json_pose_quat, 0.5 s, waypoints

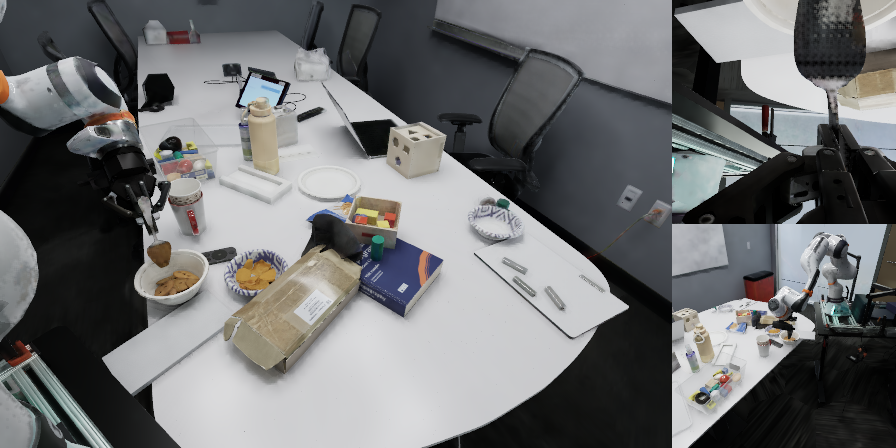R 332 287 191, -24 -73 -64, 95 -32 1, 8. Camera 93 -330 639, 65 46 -61, 60 -80 3
{"arm": {"position": [0.332, 0.287, 0.191], "rotation": [0.249, 0.737, 0.528, -0.341], "gripper": 0.008}}

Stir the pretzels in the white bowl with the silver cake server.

{"arm": {"position": [0.339, 0.300, 0.189], "rotation": [0.274, 0.719, 0.513, -0.379], "gripper": 0.000}}
